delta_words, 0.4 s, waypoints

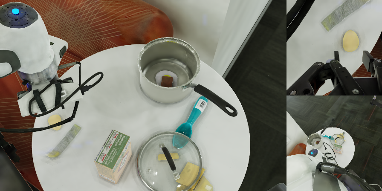R -242 805 445, -2 100 -2, -93 -3 -36, 45. Camera 875, 0 86 51, 100 0 0

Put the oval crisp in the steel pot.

R left 4 down 10 near 6 tipaway 1 tipright 1 close 1
